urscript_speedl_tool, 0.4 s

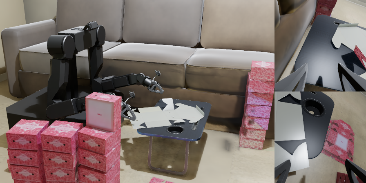R -19 715 1539, 75 60 -27, -3 -38 -93, 99. L 163 719 1966, 83 49 -26, -15 -25 -96, 57. Camera 1029, 0 34 94, 100 0 0

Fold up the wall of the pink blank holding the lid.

speedl(in_tool([0.000, 0.000, 0.000, 0.00, 0.00, 0.00]), a=5) # right
rq_move(2) # right
speedl(in_tool([0.020, 0.069, 0.005, -0.06, -0.23, -0.38]), a=5) # left
rq_move(104) # left
